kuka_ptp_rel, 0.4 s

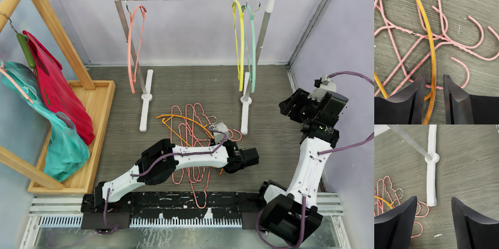R joints -31 55 55 -31 -28 7, 291 -377 258, 88 2 -47, -16 -93 -34, 49. L joints -78 139 116 -62 -53 -95, 218 -147 53, 78 13 -61, 27 -95 15, 24. Camera -169 -21 941, 49 1 -87, 0 -100 -1

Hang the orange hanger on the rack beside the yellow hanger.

R: GRIP(49.8)
L: PTP_REL {A1 0.02, A2 0.59, A3 -1.29, A4 1.93, A5 0.00, A6 0.04}
L: GRIP(23.8)
